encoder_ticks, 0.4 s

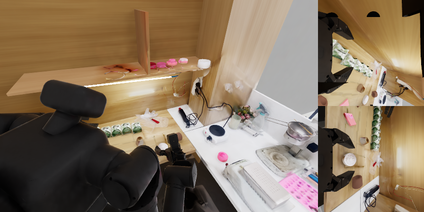R joints 19 -21 -3 -127 -3 36 43, 435 -145 51, 60 62 -50, 72 -69 0, 92. L joints 29 16 37 -150 14 64 -38, 372 333 117, 77 -24 -59, -27 -96 3, 108. Camera -157 -373 799, 74 33 -58, 41 -91 0
2259,1811,2014,599,2015,2461,2539,92,2378,2228,2465,347,2210,2775,1620,108

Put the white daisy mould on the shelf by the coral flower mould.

2246,1814,2030,622,2020,2450,2532,92,2378,2228,2465,347,2210,2775,1620,108
